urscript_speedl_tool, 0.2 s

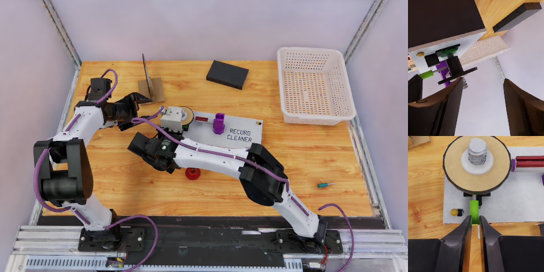R -92 846 489, 16 44 89, 98 -1 -17, 9. L -183 817 573, 53 71 47, -26 -39 88, 51. Camera 974, 0 87 50, 100 0 0

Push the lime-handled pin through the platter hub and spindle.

speedl(in_tool([0.000, -0.004, -0.001, -0.02, 0.00, 0.02]), a=5) # right
rq_move(255) # right
speedl(in_tool([0.000, 0.000, 0.000, 0.00, 0.00, 0.00]), a=5) # left
rq_move(99) # left
